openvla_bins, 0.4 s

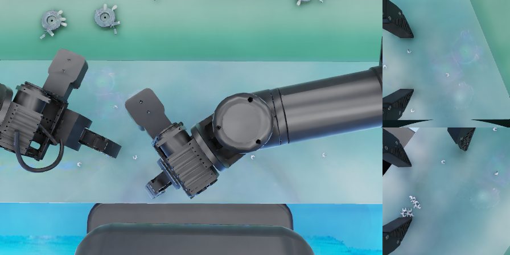R -15 82 850, -6 19 98, 81 -57 16, 98. L -199 24 861, 8 19 98, 91 38 -14, 99. Camera 850, 0 -15 -99

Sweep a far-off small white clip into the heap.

180 121 120 128 132 159 231 133 142 116 130 121 81 232
